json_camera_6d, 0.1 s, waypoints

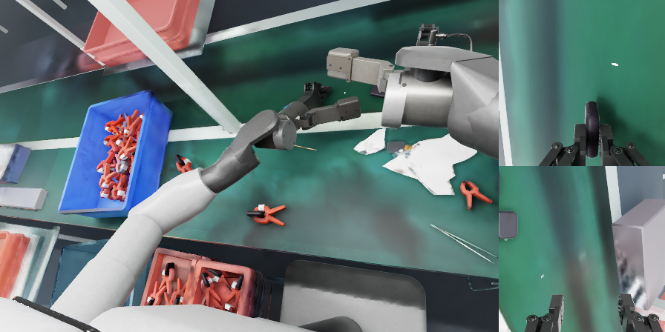R 300 -202 533, 42 -51 75, -10 -84 -53, 45. L 190 -194 803, 54 -50 67, 25 86 45, 11. Camera 710, -44 -35 -83
{"right": {"position": [0.300, -0.202, 0.533], "rotation": [-0.902, -0.147, 0.407, -0.099, -0.845, -0.526], "gripper": 0.045}, "left": {"position": [0.190, -0.194, 0.803], "rotation": [0.804, 0.077, -0.590, 0.245, 0.861, 0.445], "gripper": 0.011}}

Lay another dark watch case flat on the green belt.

{"right": {"position": [0.300, -0.202, 0.532], "rotation": [-0.902, -0.143, 0.406, -0.104, -0.843, -0.528], "gripper": 0.045}, "left": {"position": [0.193, -0.190, 0.806], "rotation": [0.802, 0.075, -0.592, 0.245, 0.863, 0.441], "gripper": 0.023}}
